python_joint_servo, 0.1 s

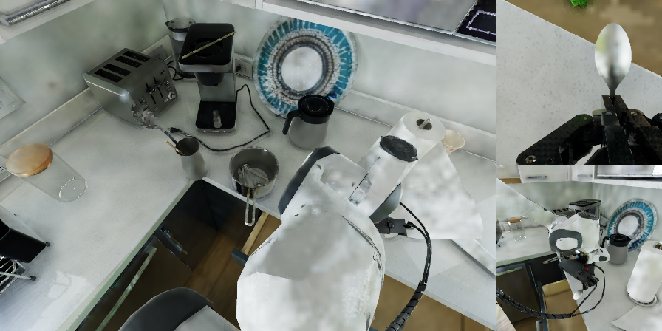R joints 27 8 -63 -123 9 125 -39, 449 -307 85, -2 1 -100, 3 100 1, 7. Camera 175 -42 763, 56 3 -83, 4 -100 0
arm.servo_j([0.477, 0.134, -1.099, -2.141, 0.153, 2.185, -0.686])
arm.gripper.move(0.007)

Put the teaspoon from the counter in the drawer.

arm.servo_j([0.480, 0.018, -1.148, -2.219, 0.032, 2.241, -0.725])
arm.gripper.move(0.000)
